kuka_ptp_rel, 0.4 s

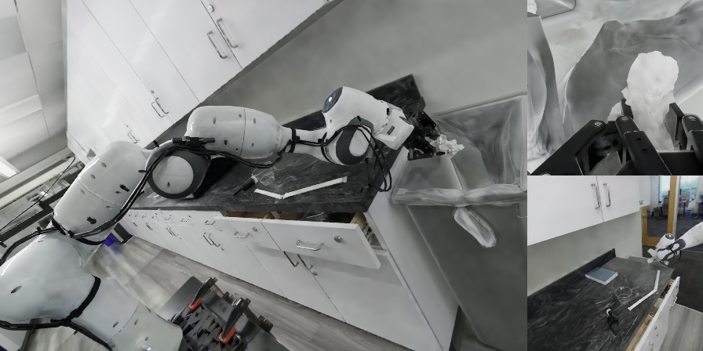R joints -27 73 -1 -58 -4 168 74, 807 -412 -15, 53 -29 -80, 82 -5 57, 35. Camera 120 -692 382, 50 81 -30, 62 -58 -53

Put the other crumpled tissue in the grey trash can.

PTP_REL {A1 -0.21, A2 0.08, A3 0.24, A4 0.12, A5 -0.36, A6 -0.02, A7 0.12}
GRIP(0.4)
